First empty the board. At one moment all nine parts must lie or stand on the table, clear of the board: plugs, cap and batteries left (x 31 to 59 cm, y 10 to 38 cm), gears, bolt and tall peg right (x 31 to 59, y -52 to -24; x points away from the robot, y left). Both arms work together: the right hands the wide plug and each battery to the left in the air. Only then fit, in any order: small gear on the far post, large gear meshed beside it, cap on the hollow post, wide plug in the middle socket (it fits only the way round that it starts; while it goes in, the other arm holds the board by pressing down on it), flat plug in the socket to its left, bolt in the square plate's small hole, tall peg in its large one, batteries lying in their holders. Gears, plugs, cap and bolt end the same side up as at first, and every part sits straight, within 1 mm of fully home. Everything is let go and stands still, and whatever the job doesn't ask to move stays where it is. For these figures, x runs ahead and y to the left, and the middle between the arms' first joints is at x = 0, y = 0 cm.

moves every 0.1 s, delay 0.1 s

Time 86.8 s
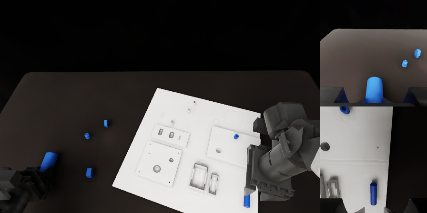C554 R556629277501600506596501472034 L415635297500527596600500500030

R500520506
R500520504
R500518504
R500517504499501500500
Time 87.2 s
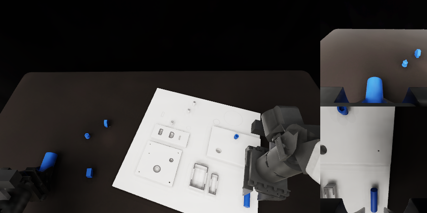C554 R556632278501600508596501472034 L415635297500527596600500500030

R500517503
R500517503
R500516502
R500513502
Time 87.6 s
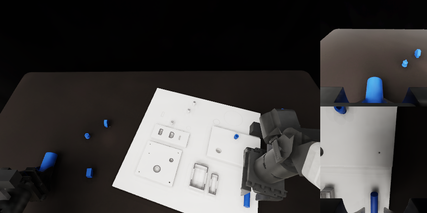C554 R556635278501600508596501472034 L415635297500527596600500500030

R500511502
R500509501
R500509500
R500509500
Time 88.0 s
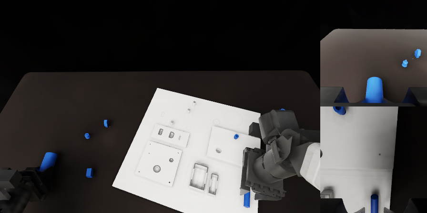C554 R556636279501600509596502472034 L415635297500527596600500500030

R500509500
R500507500
R500503500
hold
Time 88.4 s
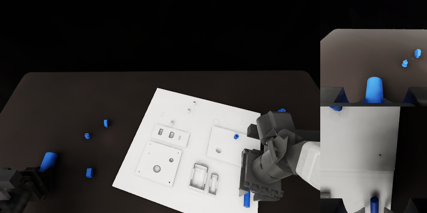C554 R556638279501600506596501471034 L415635297500527596600500500030

hold
hold
R500500500500500500466 L501499501500500500515
R500500500500500500466 L501497501501500500515
R500500500500500500480 L500497501501500500515
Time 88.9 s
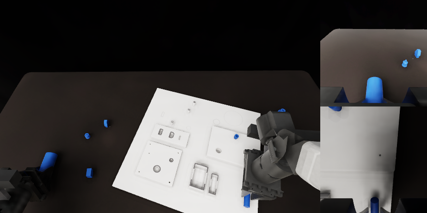C554 R556638279501600507596501471016 L415635297500527596600500500037

R500500500500500500489 L500497501
R500500500500500500489 L500482500502500500500
R500500500500500500489 L500467499503500500500
L500464499504500500500
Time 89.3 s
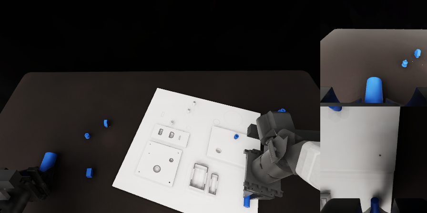C554 R556638279501600507596501471012 L415633296500527596600500500043

R500486504502500500490 L505459496502503500500
R500473508504500500490 L510461492498506499500
R499461509504500499490 L525473489497508498500
R498452509505501499490 L537486489498509498500
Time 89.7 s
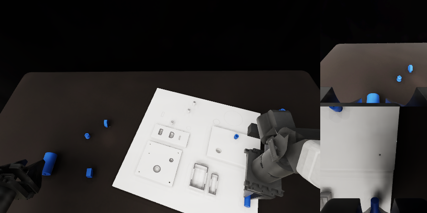C554 R556636279501600506596501471012 L416616296502518598600502498043

R496449505505501499490 L546507489495509497500
R496459498 L536517489493505497500
R483472499502501499490 L530514489495502497500
R470482502 L530508490497501498500
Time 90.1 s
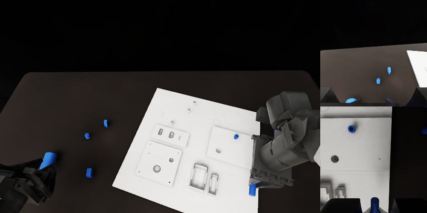C554 R556625283501599512595503469012 L430614293515518597599501485043

R460486507502502499490 L538505490499502498500
R468487509503502499490 L529503492
R470492510503504498490 L526504492500499498500
R469496509501505498490 L527502493501499498500
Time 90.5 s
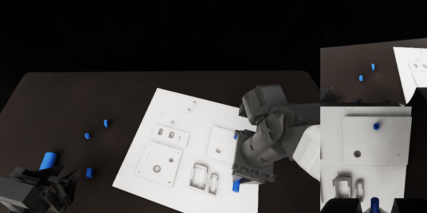C554 R544621285500599514595504470012 L443616290523520595597500477043

R464498511501505498490 L534501493502501498500
R469497509501504498490 L527499496502500497500
R470497509502504498490 L525498497502499497500
R469497510502505497490 L528497497503499497500
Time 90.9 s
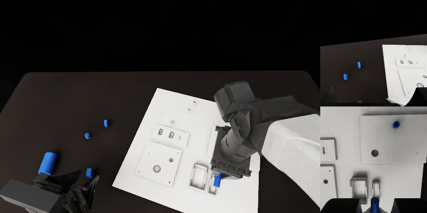C554 R533622287501599515595503468012 L455618288528520594596500471043

R464497512502505497490 L538497495504501497500
R470497510501504498490 L529495498504500497500
R470497509501504498490 L528490500505499496500
R470497509501504497490 L531485502506499495500
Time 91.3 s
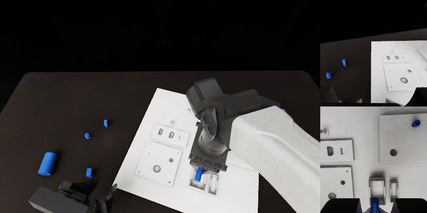C554 R522622290503599516594503466012 L466621284534522591594501465043

R465497510502504497490 L541484501507501495500
R470498507502503497490 L534483503507500494500
R474497505502503497490 L529482504507499494500
R479497506501504497490 L526482505506498493500
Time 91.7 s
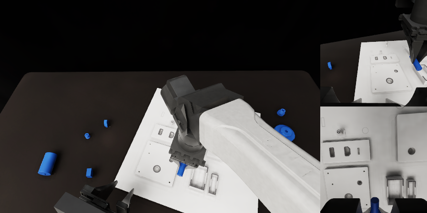C554 R512623293504598518593503464012 L477622282539521590592503460043

R481497508502504497490 L528483503506500494500
R482498507502503498490 L527484503505500494500
R484498503 L521485503505499494500
R490497502 L515486504504498495500
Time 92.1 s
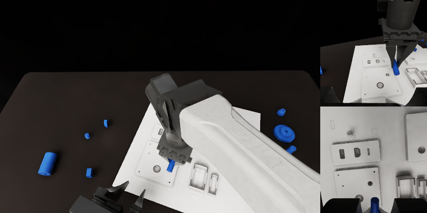C554 R506623296506598519592503461012 L484621281541518589591503458043

R492497502 L513487504504498495500
R493497502 L513487504503498495500
R491497502 L514488503503499495500
R490498501501500497490 L515488502503500495500
